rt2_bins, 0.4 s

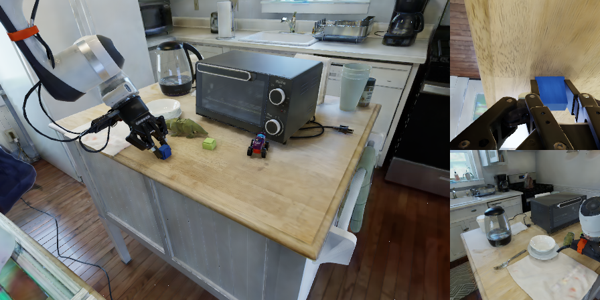R 437 -73 19, 3 -58 -82, 100 5 0, 32. Camera 22 -557 413, 70 45 -55, 52 -85 -4

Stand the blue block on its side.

0 128 128 128 128 128 128 98
